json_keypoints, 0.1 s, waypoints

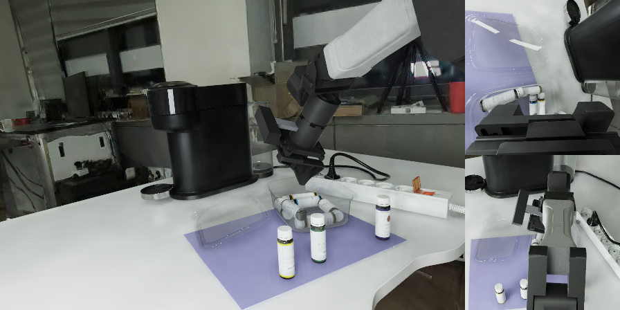R 595 -124 84, 54 15 -83, 82 -33 47, 39. Camera 71 313 294, 87 -45 -22, -47 -88 -9
{"arm": {"points": [530.1, -142.0, 183.8, 570.7, -113.9, 70.5, 619.0, -133.5, 98.4]}}

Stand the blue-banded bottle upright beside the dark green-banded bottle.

{"arm": {"points": [529.7, -141.3, 182.8, 572.6, -113.3, 70.2, 621.0, -133.3, 99.7]}}
